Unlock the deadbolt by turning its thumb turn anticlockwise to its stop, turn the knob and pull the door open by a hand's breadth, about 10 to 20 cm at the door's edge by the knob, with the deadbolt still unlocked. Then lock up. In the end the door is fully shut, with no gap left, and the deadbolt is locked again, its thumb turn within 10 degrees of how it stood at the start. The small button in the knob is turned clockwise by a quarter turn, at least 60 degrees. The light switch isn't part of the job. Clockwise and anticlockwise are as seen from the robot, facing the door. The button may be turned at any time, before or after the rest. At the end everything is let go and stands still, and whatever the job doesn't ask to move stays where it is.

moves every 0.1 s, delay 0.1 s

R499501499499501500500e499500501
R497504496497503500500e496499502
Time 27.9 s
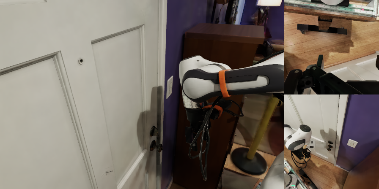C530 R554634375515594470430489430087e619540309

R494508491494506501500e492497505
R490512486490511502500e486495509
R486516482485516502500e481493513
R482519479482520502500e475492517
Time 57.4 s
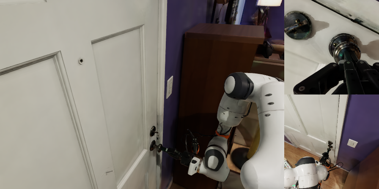C530 R523699436414500551517594530004e605582401

R499501498474498515495
R499501498487498507495
R499500498493498504495
R499500498496499502495
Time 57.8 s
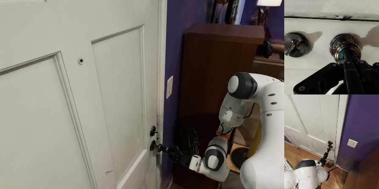C530 R523699436414500551501600503004e608583401

R499500498497499501495
R499500498
R499500498
R499500498
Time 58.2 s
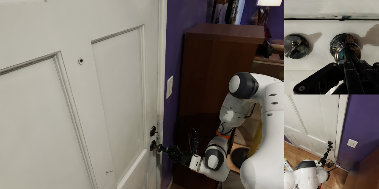C530 R523699436414500550500600500004e610583401

R499500498
R499500498
R499500498
R499500498
R499500498500499500530
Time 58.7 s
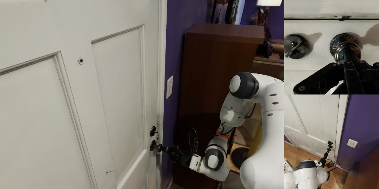C530 R523699436414500550500600500004e610583401

R499500498500499500530
R500500499500500500528
R503500503500501500519
R511499500507502496511
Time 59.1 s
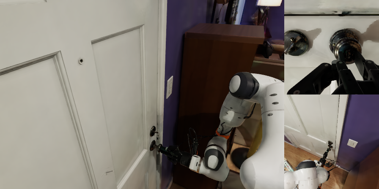C530 R521699434412500548500600500029e610583401

R518497497514502492500
R517497497534501481500
R514495497550501472500
R508493498562501466500
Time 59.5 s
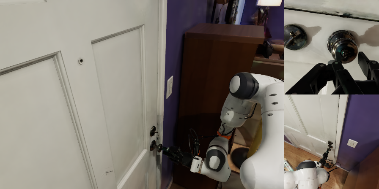C530 R524700434413501549511598517035e610583402

R503491497567500463500
R501490498569500462500
R502490500569501461500
R504481501557502468500
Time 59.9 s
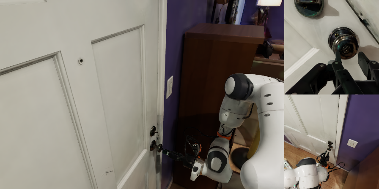C530 R525701433412500548539558571035e605583402

R506472501545502475500
R506459502535502480500
R506450503531503483500
R503445504529503484500
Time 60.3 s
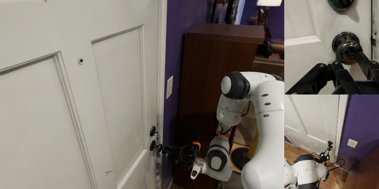C530 R524695433412500548548506588035e600576398

R500443504528503484500
R496446504528502484500
R494450504527502483500
R492458505527502483500
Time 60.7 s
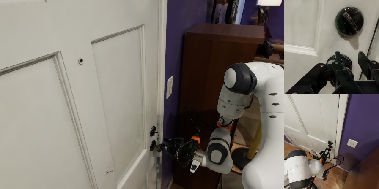C530 R522681435412499548547476585035e597565390

R490463506527503483500
R488471507527503484500
R488478508526503484500
R492486506519502488500
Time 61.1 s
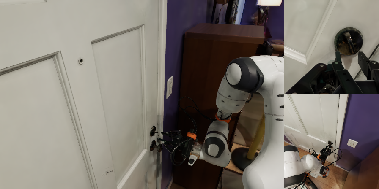C530 R519674437412499548542452577035e594558383

R493490506517502490500
R494493508515503491500
R493495509515503492500
R492495510514503492500
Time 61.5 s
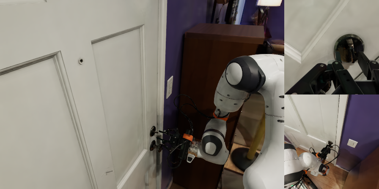C530 R516672437412500548536435567035e592556381

R493495510511502494500
R493496511507502496500
R493496511505502497500
R493496511504503498500
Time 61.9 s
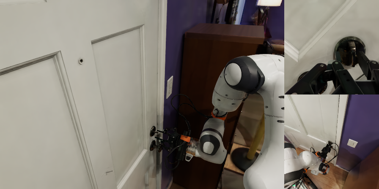C530 R514672438412500548534430562035e590556381

R494497509503503498500
R496497508502502499500
R498498507502502499500
R499498507502502499500
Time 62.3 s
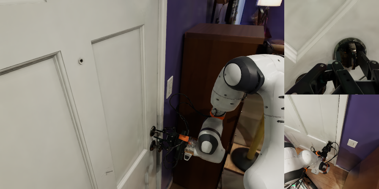C530 R512671439412500548534429562035e590556381

R500498507502502499500
R500498507502502499500
R499498506502502499500
R499498503
hold
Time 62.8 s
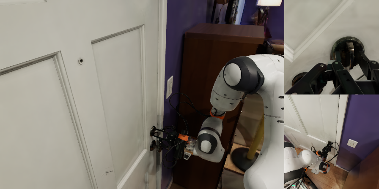C530 R512671440413500549534428560035e590556381

hold
hold
hold
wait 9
R501500499500500500465
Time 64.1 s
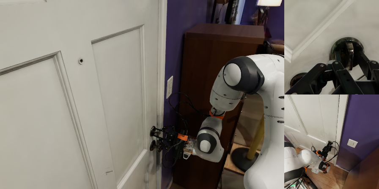C530 R512671441413500549534427560035e589556380

R502500499500500500465
R502500499500500500468
R501500499500500500478
R501500499500500500487
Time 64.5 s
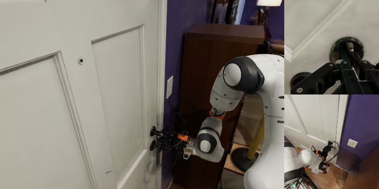C530 R512671441413500550534427560011e589556380

R500500499500500500490
R500500499480500512490
R500500499460500523490
R500500499443500533490
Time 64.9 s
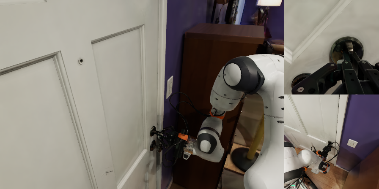C530 R512671441413500550537434566010e590556380

R500500499435500537490
R500500499432500540490
R500500499430500541490
R501500499442500535490
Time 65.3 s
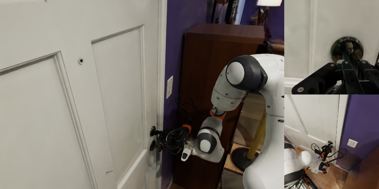C530 R512671441414501550550499586010e592555381

R501499500454500529490
R501499500471500519490
R501499500483499512490
R501499500491499507490
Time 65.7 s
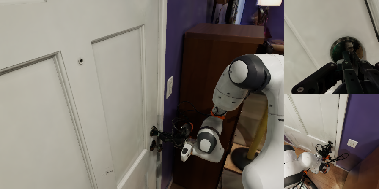C530 R512671441414502550545547576010e594555381

R501499500495499505490
R501499500496499504490
R501499500497499504490
R501499500498499503540
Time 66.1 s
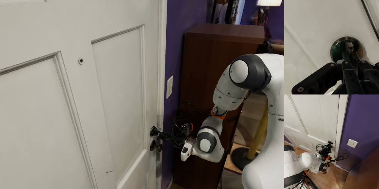C530 R512671441414502550544551574010e594555381

R501499500499499503540
R501499500499499503540
R500499501500500503540
R508500495500500502540
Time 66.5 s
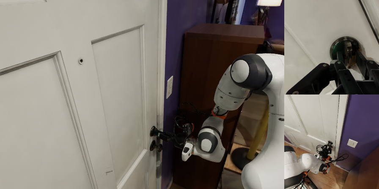C530 R513671440413501550543553573033e596556381

R517502488500500501540
R529508482500500501540
R535511481501501500532
R536513482501501500524
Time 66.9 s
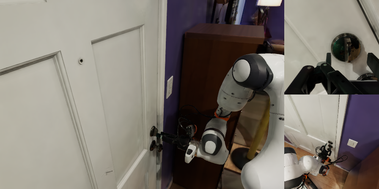C530 R518672437413500549541555573068e598556382

R528512487502501499515
R521512489503501499506
R515512492503501498500
R513511493503500498500
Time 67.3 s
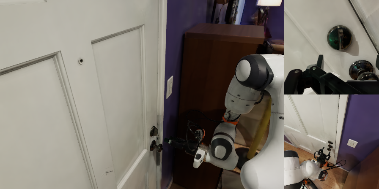C530 R526675432413500549541556572087e602557383

R512510494503500498500
R511509496504500498500
R510508497504501498500
R508507498504501498500
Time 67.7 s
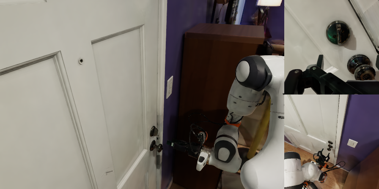C530 R529677430413500549541556572087e604559385

R508507498504501498500
R509507497503501498500
R509507498503501498500
R507505499503501498500
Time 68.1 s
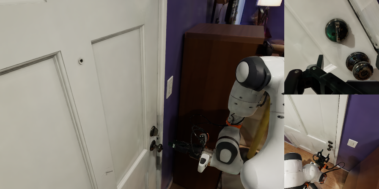C530 R531678429413500549541556572087e604560386

R505504500504501498500
R503503501504501498500
R503503501504500498500
R503503501503500498500
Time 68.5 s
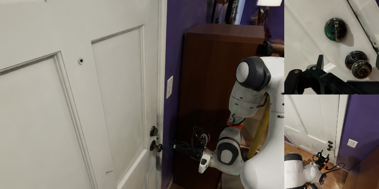C530 R532679429413500549541556572087e605560386

R502503501503500499500
R501502501
R499502500
R498501501
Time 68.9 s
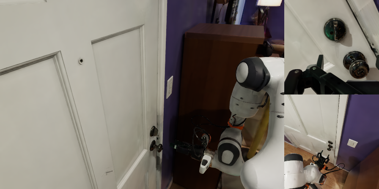C530 R533679429413500550542554573087e605561387

R497501501
R497500502
R498500502
hold
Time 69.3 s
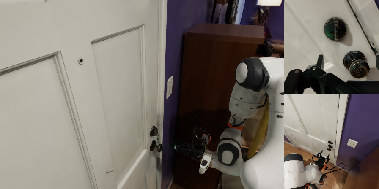C530 R532679429413499549542553574087e605561387

hold
hold
hold
hold
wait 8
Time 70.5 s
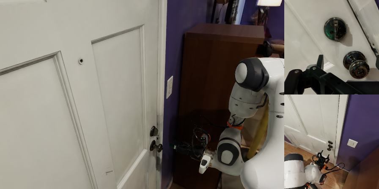C530 R532680429413499549542553574087e605561387

hold
